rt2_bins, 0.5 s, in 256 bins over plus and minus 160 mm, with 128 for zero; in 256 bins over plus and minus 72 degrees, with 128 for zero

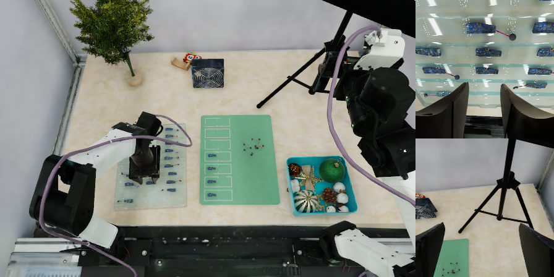R 315 -265 424, 99 -7 -11, -8 -100 -4, 86. L 217 226 37, 10 3 -99, 4 -100 -3, 40. Camera -155 16 959, 49 2 -87, 0 -100 -2

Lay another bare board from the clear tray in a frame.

0 128 128 128 128 128 128 0 128 128 123 127 128 128 139
